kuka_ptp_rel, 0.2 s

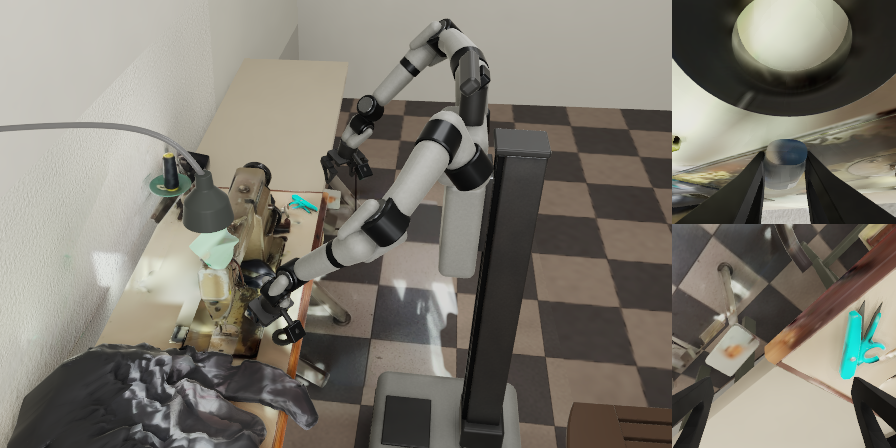R joints -86 71 -111 -104 -30 -3 -37, 343 -324 99, 24 -11 -97, 70 71 9, 89. L joints -54 52 -81 -79 -115 -17 10, 461 254 15, 42 -29 -86, 55 83 -1, 25. Camera 79 1577 1237, 12 -82 -56, -99 -14 0

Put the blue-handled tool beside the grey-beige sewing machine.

L: PTP_REL {A1 -3.91, A2 4.16, A3 -2.90, A4 -8.12, A5 2.96, A6 -1.51, A7 -3.40}
L: GRIP(0.0)
